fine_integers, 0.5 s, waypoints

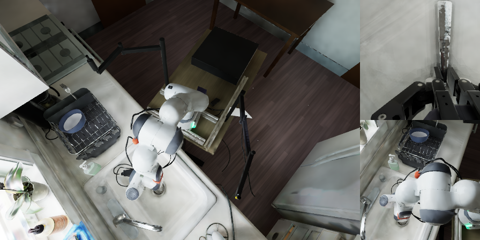R 491 -43 -169, -22 -21 -95, -68 73 0, 15. Camera 429 238 1131, -33 -21 -92, -54 84 0
49143,-4266,-16851,10367,-26517,1671,1482

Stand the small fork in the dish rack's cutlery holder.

48813,-3797,-13455,10375,-26472,1661,0
